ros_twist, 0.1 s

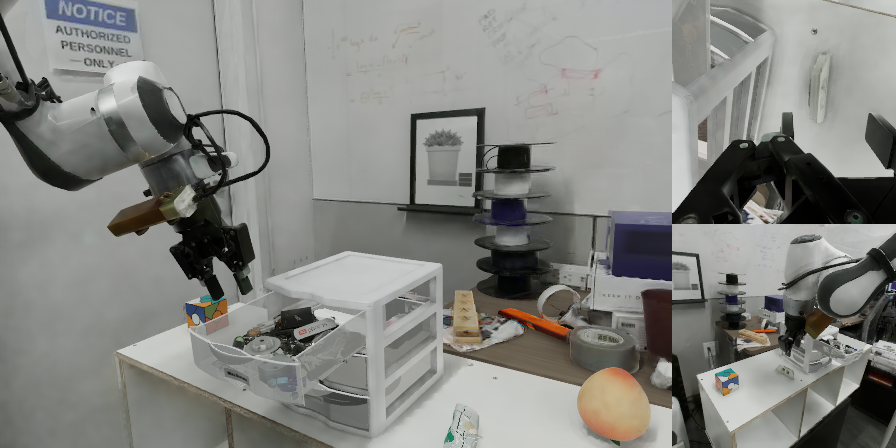R 631 170 140, 23 -22 -95, -22 94 -27, 57. Camera 219 -393 357, 75 63 -18, 64 -77 -5

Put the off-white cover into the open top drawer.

twist: {linear: {x: 0.087, y: -0.012, z: -0.185}, angular: {x: -0.01, y: 0.00, z: 0.09}}
gripper: {position: 0.056}
